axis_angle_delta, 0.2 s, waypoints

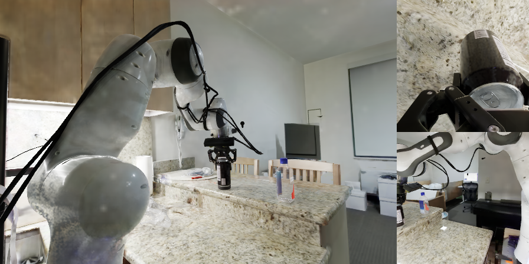R 683 245 413, 23 11 -97, -45 89 0, 67. Camera -87 -350 569, 71 70 3, 70 -71 -4

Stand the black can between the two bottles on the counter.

position: 5.6 -6.9 0.6; rotation: 0.18 0.03 -0.98 0.4; gripper: 2.7
